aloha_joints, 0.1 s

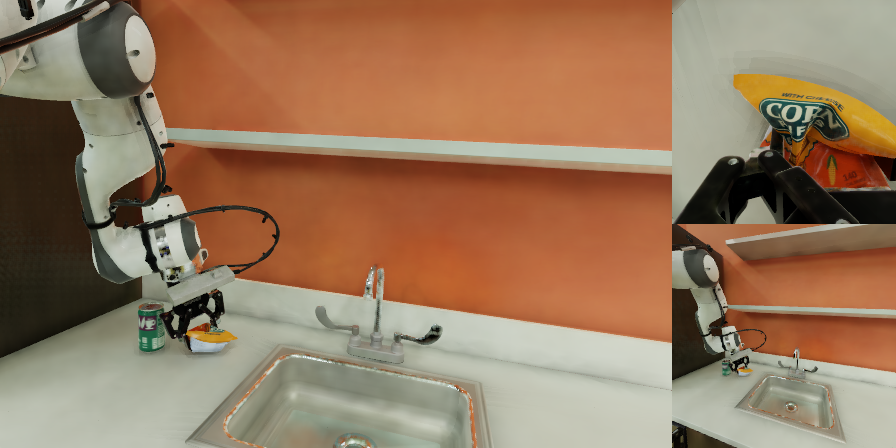R joints 19 44 -4 -104 -23 155 -23, 652 167 30, 20 -16 -97, -83 50 -26, 61. Camera -81 -359 459, 95 28 -16, 29 -96 6
[0.338, 0.764, -0.063, -1.821, -0.408, 2.706, -0.405, 0.74]

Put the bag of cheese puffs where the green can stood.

[0.338, 0.764, -0.062, -1.820, -0.408, 2.706, -0.408, 0.34]
